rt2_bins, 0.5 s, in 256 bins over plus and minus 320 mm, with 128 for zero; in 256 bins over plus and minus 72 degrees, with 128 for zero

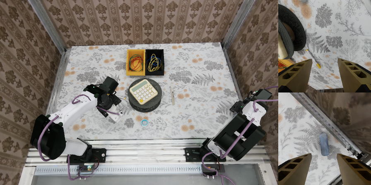R 196 -513 68, 26 -26 -93, -72 -70 0, 57. L 230 172 94, 16 -12 -98, -70 69 -20, 62. Camera -160 3 952, 49 3 -87, 0 -100 -3

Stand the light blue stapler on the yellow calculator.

0 136 122 109 127 127 139 95 128 128 128 128 128 128 85
